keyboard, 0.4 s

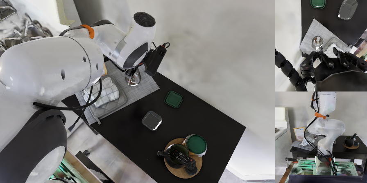R -25 709 467, -13 99 9, -45 3 -89, 46. Camera 912, 0 89 46, 100 1 0

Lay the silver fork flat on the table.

> a27 r7 w36 i3 q4 j1 x1
